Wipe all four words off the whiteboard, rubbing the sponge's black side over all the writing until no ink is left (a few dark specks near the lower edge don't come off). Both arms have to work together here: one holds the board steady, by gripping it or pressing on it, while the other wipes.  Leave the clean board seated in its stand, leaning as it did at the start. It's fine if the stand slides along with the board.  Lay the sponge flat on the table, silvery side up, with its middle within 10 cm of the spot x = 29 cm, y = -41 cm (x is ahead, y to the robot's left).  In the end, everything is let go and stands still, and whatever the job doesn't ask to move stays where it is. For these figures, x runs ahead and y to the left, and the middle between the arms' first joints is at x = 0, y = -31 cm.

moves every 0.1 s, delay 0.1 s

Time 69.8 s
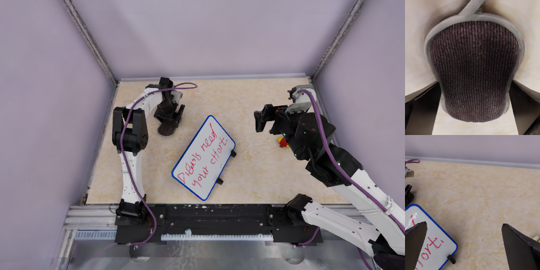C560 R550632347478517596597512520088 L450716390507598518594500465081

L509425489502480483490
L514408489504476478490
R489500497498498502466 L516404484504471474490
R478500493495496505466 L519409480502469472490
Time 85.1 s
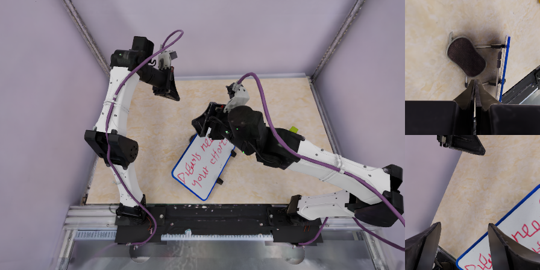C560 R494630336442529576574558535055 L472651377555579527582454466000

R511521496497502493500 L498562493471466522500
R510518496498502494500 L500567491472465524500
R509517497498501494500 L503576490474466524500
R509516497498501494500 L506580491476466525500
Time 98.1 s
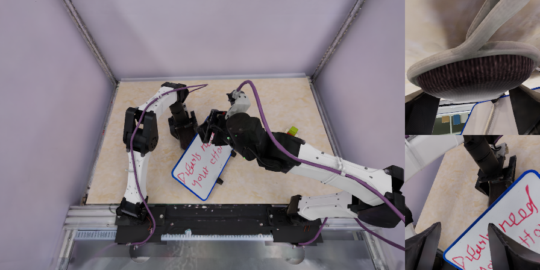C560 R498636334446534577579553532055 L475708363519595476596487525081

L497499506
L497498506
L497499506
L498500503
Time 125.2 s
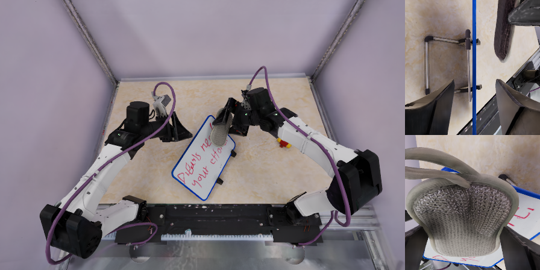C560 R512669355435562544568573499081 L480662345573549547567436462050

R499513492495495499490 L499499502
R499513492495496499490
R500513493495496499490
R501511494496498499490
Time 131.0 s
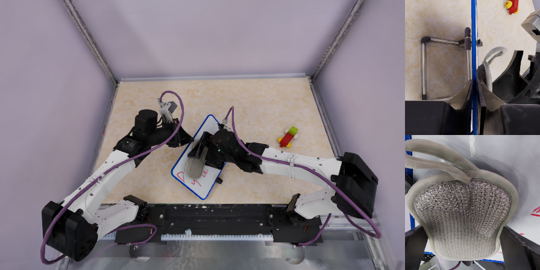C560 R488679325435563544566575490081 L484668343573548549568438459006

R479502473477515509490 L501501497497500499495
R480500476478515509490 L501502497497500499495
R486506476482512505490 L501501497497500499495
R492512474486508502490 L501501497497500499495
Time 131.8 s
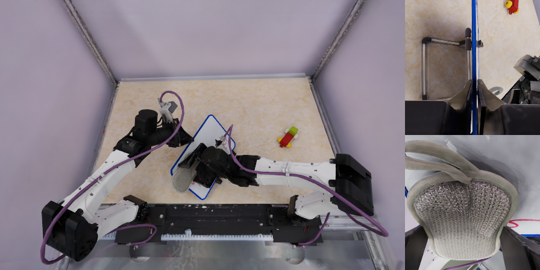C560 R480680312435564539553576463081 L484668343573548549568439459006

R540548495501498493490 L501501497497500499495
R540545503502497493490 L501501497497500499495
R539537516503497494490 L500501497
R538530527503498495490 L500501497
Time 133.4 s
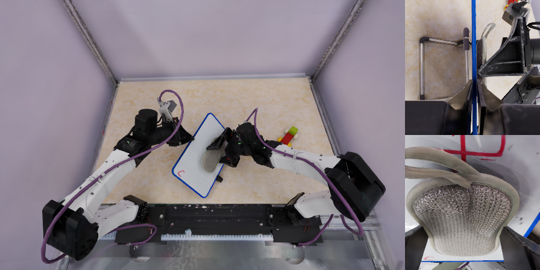C560 R506691337433564537555577467081 L485668344572547550568437461005

R525507538503501496490 L501503493499503501496
R526507538503501496490 L501502493499504501496
R523506533503500496490 L501502493499504501496
R528497523503501496490 L501502493499504501496
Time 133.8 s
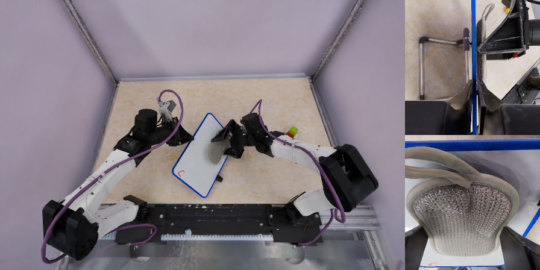C560 R511692346432564536555576466081 L484668344572547551568437462005

R532489509503501496490 L501502493499504501496
R534486498501497490490 L501502493499504501496
R534484491498492485490 L501501496
R533486488496488480490
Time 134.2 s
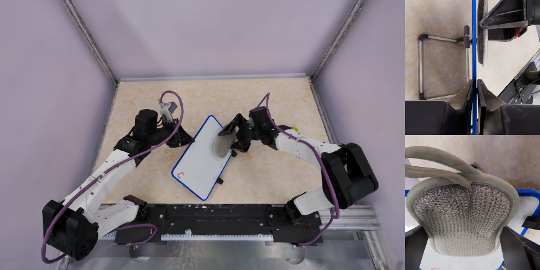C560 R518689352436566539558575467081 L485668342575548546565435461005

R536496484492486477490 L497500504502497502496
R542511481489486474490 L496500506502496502496
R546521479486486472490 L496500506502496502496
R547528479485486471490 L496500506502496502496
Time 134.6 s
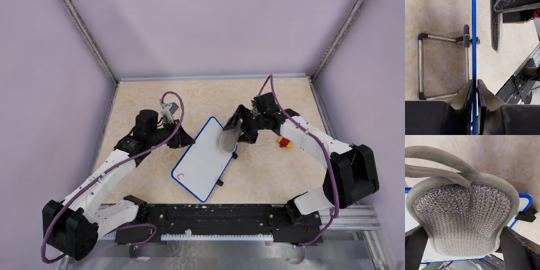C560 R525682354444576534572565475081 L486668341576548544564435459006

R549527480485486471490 L496500506502496502496
R549525483486486472490 L496500506502496502496
R549525484486486472490 L497500505502497502496
R548528484486486472490 L497500505501497501496
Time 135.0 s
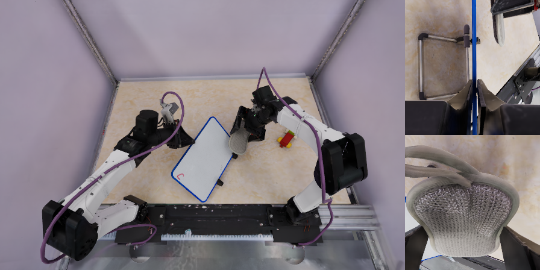C560 R534688355461589522588543480081 L486668341576548545565436459005

R547529484486485473490 L497500505501497501496
R542530483487486475490 L497500505
R537528484488488477490 L497500505
R532525484489491480490 L497500505
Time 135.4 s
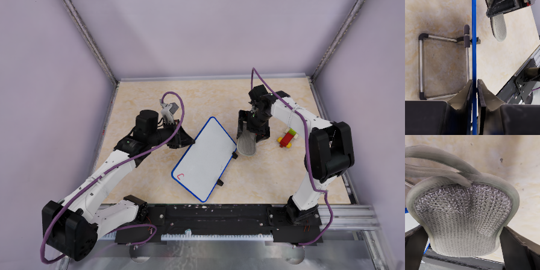C560 R543696355480597511597522490081 L486668341575548545565436460005

R526518485491493484490 L497500505
R521514486492495488490 L498500504
R517511486493495490490 L498500504
R514511485492496491490 L499500503
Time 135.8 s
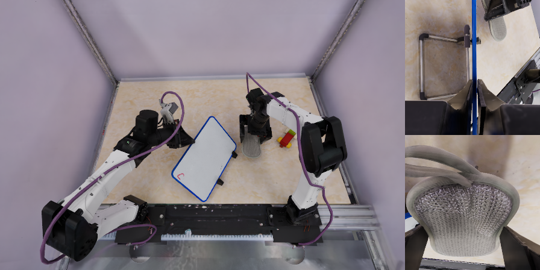C560 R548702355491599507599509494081 L485668341574548546566436461005

R512512485492496491490 L499500502
R511511485493496492490
R510510486493496492490
R510508487494496493490
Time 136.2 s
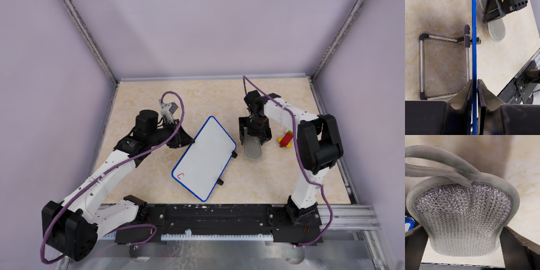C560 R549705355496600505600504497081 L485668341574548546566436461005

R510507487494497494490
R509504487494498495490
R509502488495499496490
R509502487495499496490
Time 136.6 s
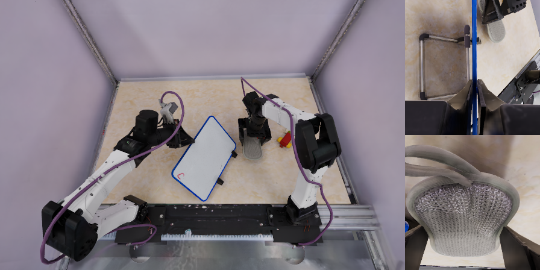C560 R550707355498600504600502498081 L485668342574548547566436461005

R508502487495499497490
R508502487494499497490
R508502487494499497490
R508502487494499497490
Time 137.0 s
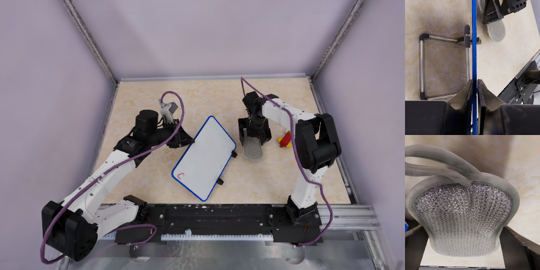C560 R550707355499600504600501499081 L485668342574548547566436461005

R506502489495499498490
R505502492497500498490
R503502495
R502502497
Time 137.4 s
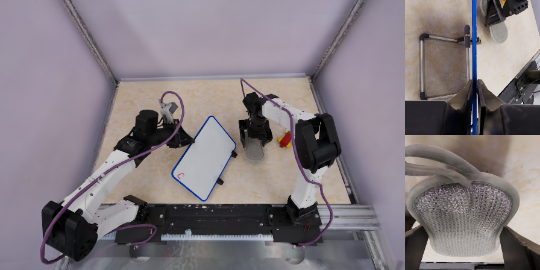C560 R551707353501600501600499500081 L485668342574548547566436461005

R501502498
hold
hold
hold
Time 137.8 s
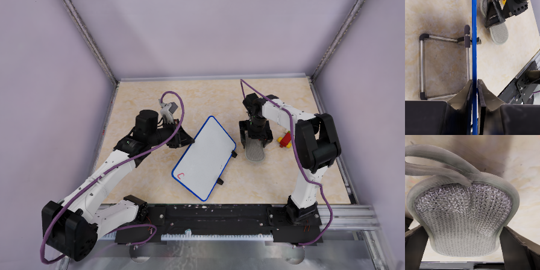C560 R552707352502600500600498500081 L485668342574548547566436461005

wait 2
R498481495502505507490
R496463490503510513490
R486450482505514519490
R476439480507517523490
R466446476507517523490
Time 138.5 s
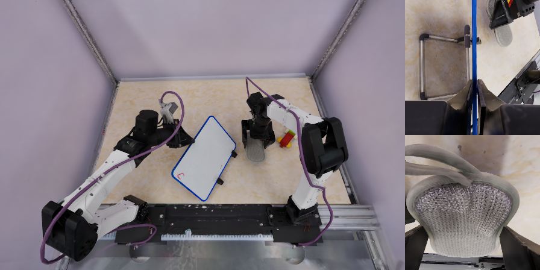C560 R551701349494600502600506493080 L485668342574548547566436461005

R461457473505516523490
R462471474502513520490
R457475476503512519490
R454475481505513520490
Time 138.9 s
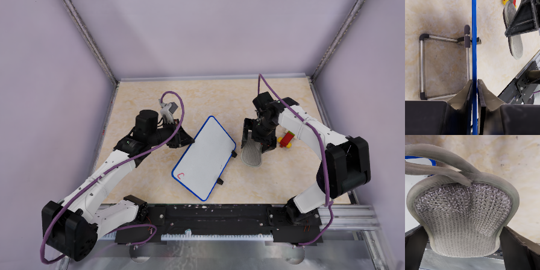C560 R544690340479598508595522480080 L485668342574548547566437461005

R453474482506513520490
R451473482507513521490
R450474483507514521490
R448475483507514521490
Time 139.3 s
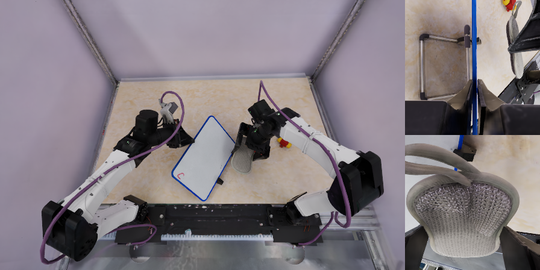C560 R533686331468594513590534471080 L485668342574548547566437460005

R459479491506511518490
R458478494506512518490
R457478495507513518490
R451478489507513520490
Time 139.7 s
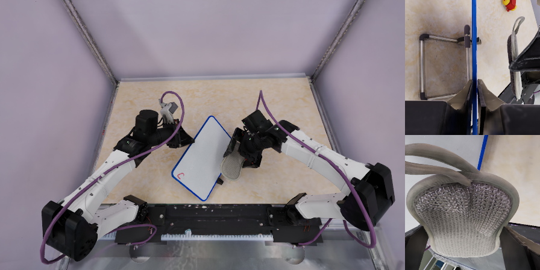C560 R523683324459589519582545464080 L485668342574548547566437460005

R460478493507510517490
R460477498507513518490
R457477501508514519490
R451479496508515520490
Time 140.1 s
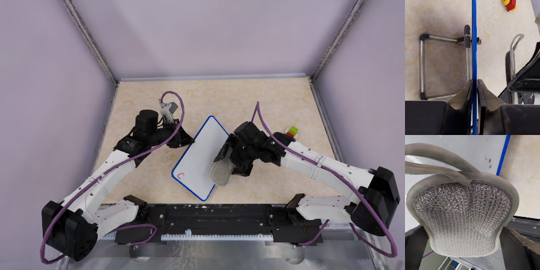C560 R513682319453585524574553460080 L485668342574548547566437460005

R445479494508514522490
R443477501508516524490
R443478505508517524490
R448483511507514520490
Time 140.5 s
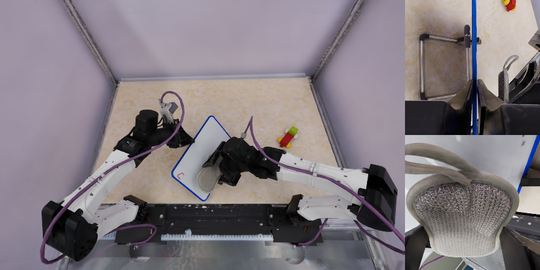C560 R501682313446578532564563456080 L485668342574548547566437460005

R454488514505511516490
R462488516505508513490
R465486514504505511490
R465481508504503511490
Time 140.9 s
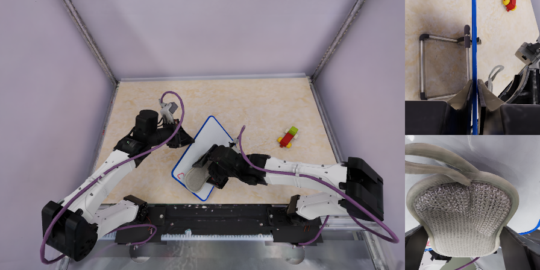C560 R491686314445574538556567452080 L485668342574548547566437460005

R463477505505502511490
R460474498505501511490
R459472493504500510490 L501501498497500498495
R459472488503500510490 L502501496496500498495
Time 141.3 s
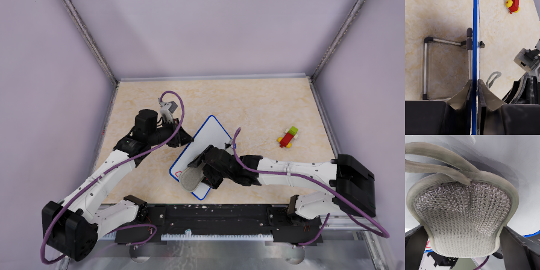C560 R486686314445573541555569452080 L484668343573548549568440458006

R461473485503500510490 L503501495495500497495
R468476487502500510490 L503501494495500497495
R473478491502500509490 L504501494494500497495
R482479502501501509490 L504501494494500497495
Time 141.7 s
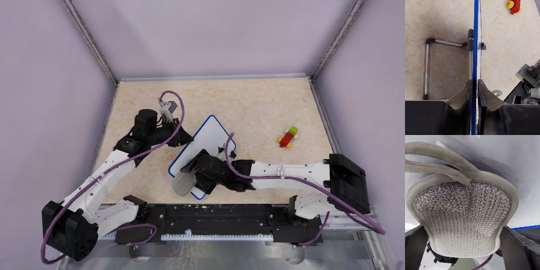C560 R481684309444572541555570453080 L484668344573548550568441457006

R489481510501501509490 L504501494494500497495
R496482517501500509490 L503501494494500497495
R503484522501500509490 L503501494494500497495
R516479520502500509490 L503501494494500497495
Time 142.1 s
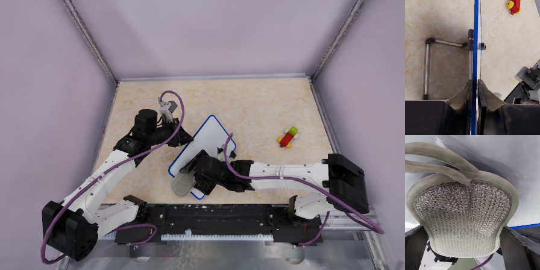C560 R480684309443572540554569453080 L484668344572548550568441457006

R529475517503501508490 L503501493494501498495
R532473511504501507490 L503501492495501498495
R533474507502494501490 L502501492496502499495
R534480507500488494490 L501501493497502500495
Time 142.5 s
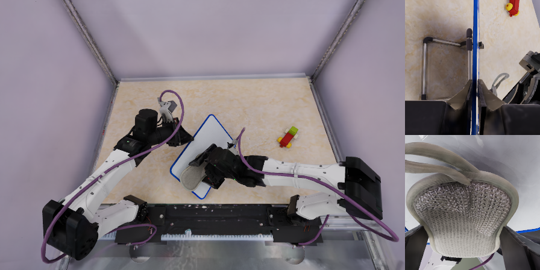C560 R490682314443570542550571451080 L484668344573548550568438460006

R529489507499487492490 L501501494
R529492508498484490490 L500501496
R528487509498482491490 L500501497
R527484511499482492490 L500501497
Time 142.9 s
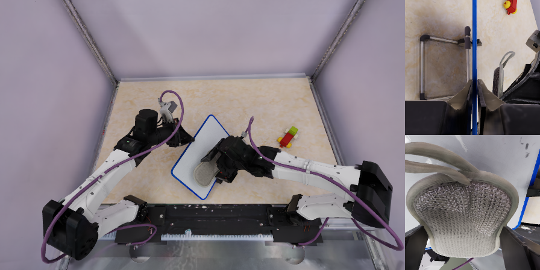C560 R502684318450579535562562451080 L485668343573548548567437461006

R529486516499482492490 L500501498
R530493515498481491490 L500501498
R532498516497481490490
R521496511499484493490
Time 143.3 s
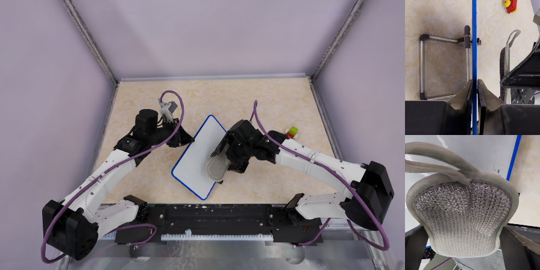C560 R513683325456586527573551456080 L485668343573548548567437461005

R520495512500484494490
R521495515500483494490
R527496523499483493490
R523496522500487494490
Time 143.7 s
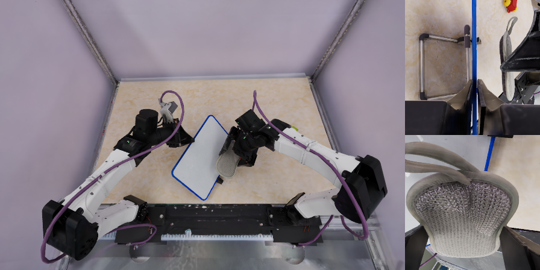C560 R522686329464591519583541462080 L485668342573549547567437461005

R523498520500485494490
R524499519500484494490
R528501525500484492490
R524499523501487494490
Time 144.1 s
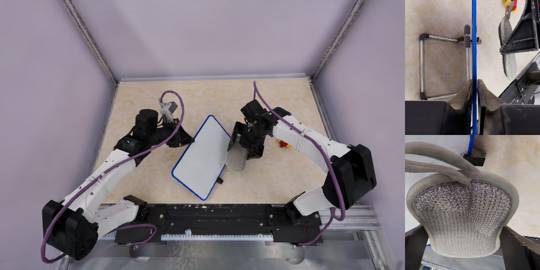C560 R531689336472595512590531469080 L485668342573549547567437461005

R524503522500486493490
R525505522500485491490
R530509528500485489490
R531516528500485488490
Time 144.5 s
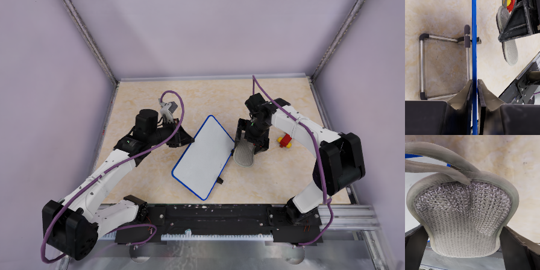C560 R539692342479598505595521478080 L485668342573549547567437461005

R529517524500485488490
R523516521501486489490
R518512519501487491490
R512505517503491495490
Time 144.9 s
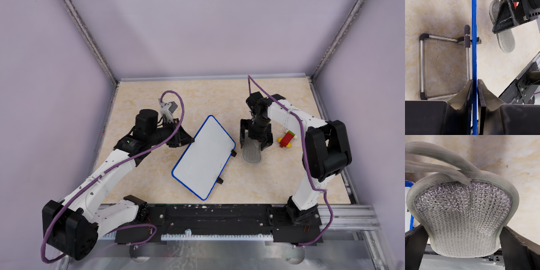C560 R547700347492600499599508488080 L485668342573549547567437461005

R508503515503493496490
R505503513503494497490
R502505513503495497490
R501505513503495498490
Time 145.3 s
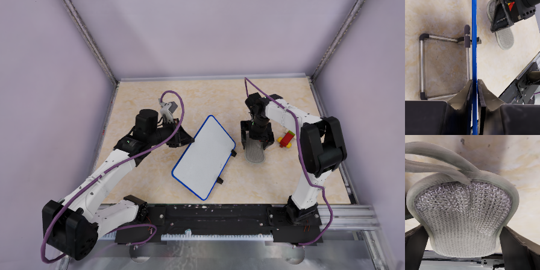C560 R551704348497600497600502494080 L485668342573549547567437461006

R500504514504496498490
R499503514505496499490
R499504514504496499490
R499504514504496499490
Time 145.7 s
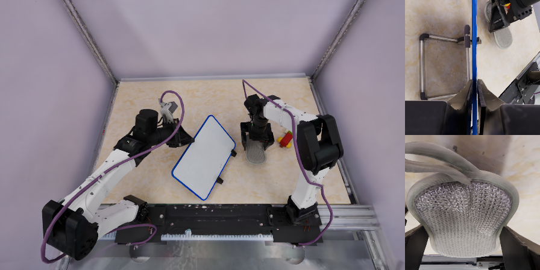C560 R552706348501600497600499497080 L485668342573549547567437461006

R498502512504497500490
R497499512504498500490
R496497511504498501490
R496496510504498501490
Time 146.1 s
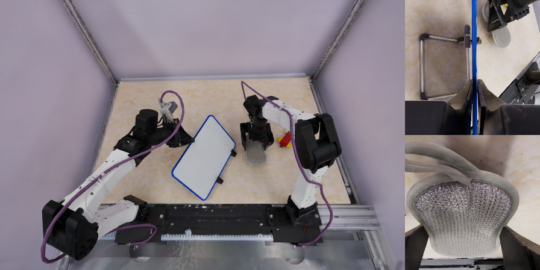C560 R553708349503600496600497498080 L485668342574549547567437461006

R496496510504498501490
R496496510504498501490
R496496510504498502490
R496497508503499502490
R497498505
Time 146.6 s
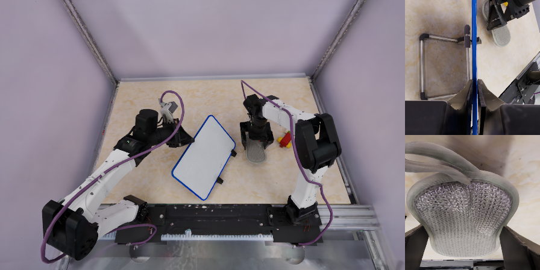C560 R552708351502600499600498499080 L485668342574549547567437461006

R498499502
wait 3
R499506499
R499513499
R499517499
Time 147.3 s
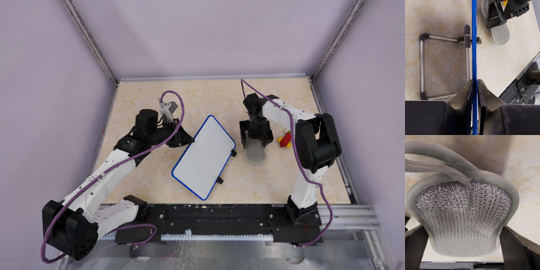C560 R552707352502600501600498500080 L485668342574549547567437461006

R500520497
R501519493
R502517492
R502513491
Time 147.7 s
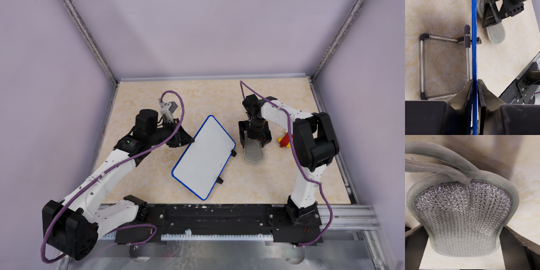C560 R551711354501600502600499500080 L485668342574549547567437461006

R502510492
R502508491497500499514 L499500500501500500536
R503508490497500499508 L499500500501500500536
R503508490497500499508 L500499501501499499530
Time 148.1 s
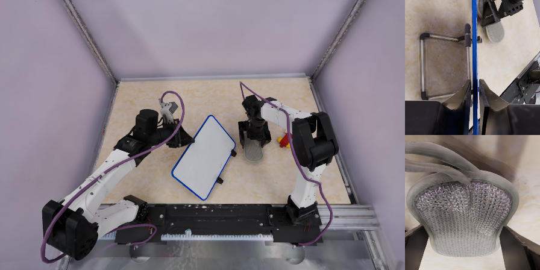C560 R551712354501600503600499500083 L485669341573550546568438461024

R503508490497500499500 L502493506503498497500
R503506491497500499500 L503490508504498496500
R501503494 L503488508504498496500
R500501497 L503488508504498496500
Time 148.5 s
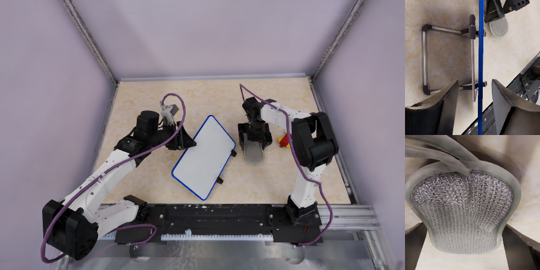C560 R552713352501600501600499500087 L484671340572553545569438462040

R500495498 L501486508504498496500
R500489499 L498485508503499497500
R500477499 L492481509502499498500
R500465500 L487475510
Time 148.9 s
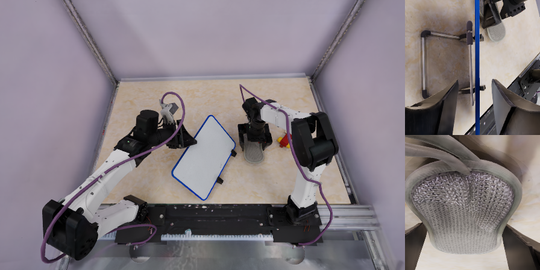C560 R552713352502600500600498500087 L484670342573550547568438461040

R499450502 L483467511
R498440504 L480465510
R499441502 L483473504499504500500
R500446499 L487481500498505500500
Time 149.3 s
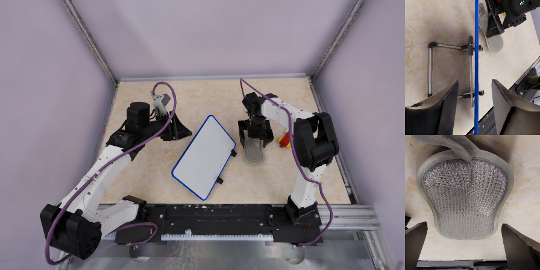C560 R551705353502600499600498500087 L479660347572547551568438461040

R501461496 L493491494497505500500
R501473496 L497496493497505500500
R501480497 L499496494498504500500
R500482500 L499495495499503500500
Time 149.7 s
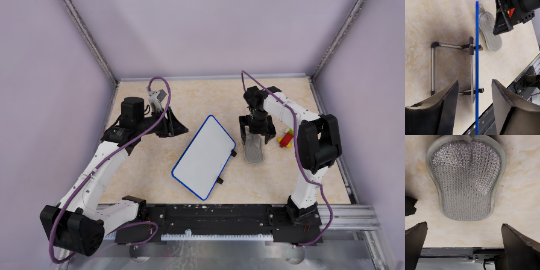C560 R552698352503600498600498500087 L477658348572548549568437461040

R499482502503501501500 L499494497499503500500
R499482503504501502500 L499493497
R499484503504501502500 L499494498
R499488502503501501500 L499498498
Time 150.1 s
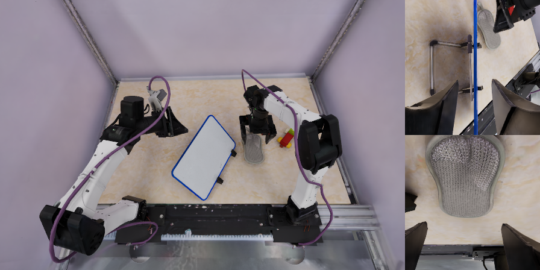C560 R552696352502600498600498500087 L477657347573548548567437461040

R500494501 L500501498
hold
R500503499
R500503499
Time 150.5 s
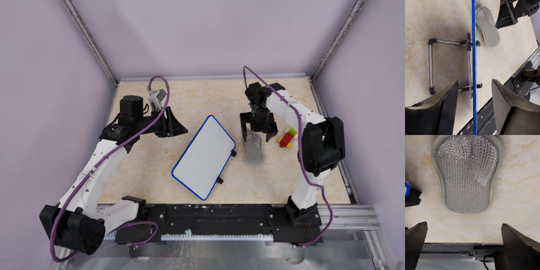C560 R551693352501600501600499500087 L477657346574549546567437460040

R500503500
R500503500
R500503500
R500503500
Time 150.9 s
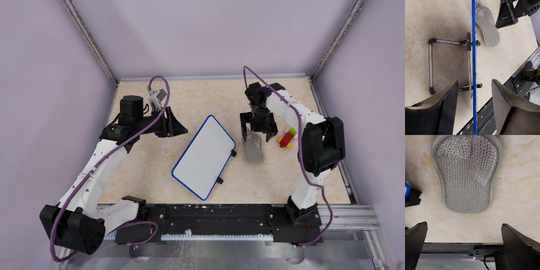C560 R551693352501600501600499500087 L477657346574549546567437460040

R500503500
R500503500
R500503500
R500503500
R500503500
R500503499
R501502499
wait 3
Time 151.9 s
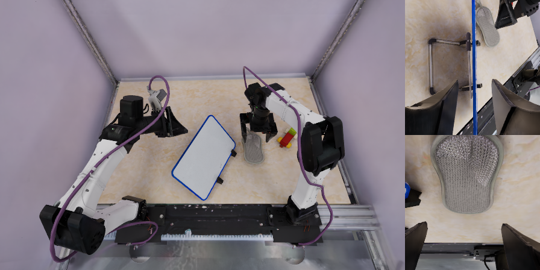C560 R551693352501600500600499500087 L477657346574549546567437460040

hold
hold
hold
hold
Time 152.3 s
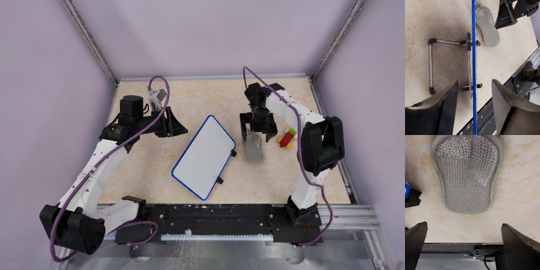C560 R551693352501600500600499500087 L477657346574549546567437460040

hold
hold
hold
hold
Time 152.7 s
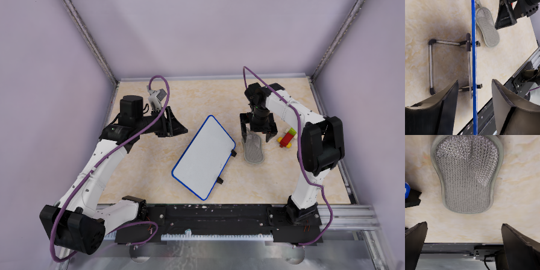C560 R551693352501600500600499500087 L477657347574549547567437460040

hold
hold
